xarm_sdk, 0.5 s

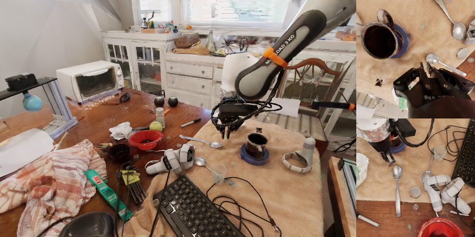R 524 -89 54, -3 6 -100, 86 50 0, 14. Camera 381 537 512, 45 -73 -52, -85 -52 -1
arm.set_servo_cartesian([524.3, -88.6, 54.0, 179.9, -3.6, 120.3])
arm.set_gripper_position(142)

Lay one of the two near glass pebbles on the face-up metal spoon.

arm.set_servo_cartesian([555.1, -60.8, 45.0, 179.9, -6.1, 111.7])
arm.set_gripper_position(0)
